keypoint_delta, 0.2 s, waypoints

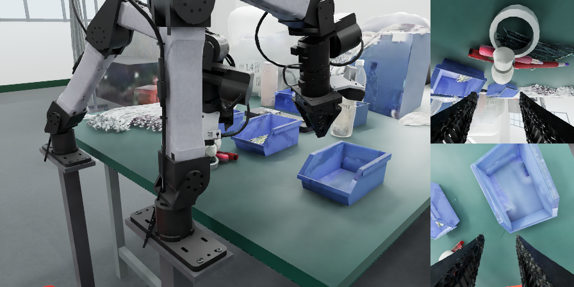R 218 210 709, 19 94 28, 24 23 -94, 47. L -5 258 866, 8 78 62, -100 4 7, 64. Camera 357, 0 33 94, 100 0 0

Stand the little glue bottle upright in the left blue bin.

R499500501501500503502501494 L499501500498494504489500504
